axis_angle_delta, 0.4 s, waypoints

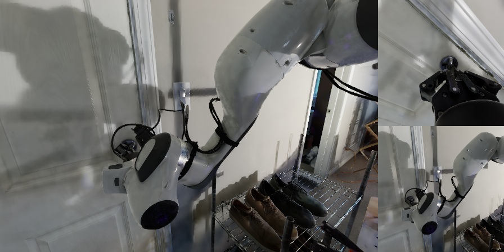R 688 455 251, 100 -7 -1, -5 -61 -79, 10. Camera 141 554 476, 80 -55 -27, -57 -82 -4

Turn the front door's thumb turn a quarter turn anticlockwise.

position: 0.1 -0.2 0.3; rotation: -0.21 0.05 -0.98 0.5; gripper: 3.0
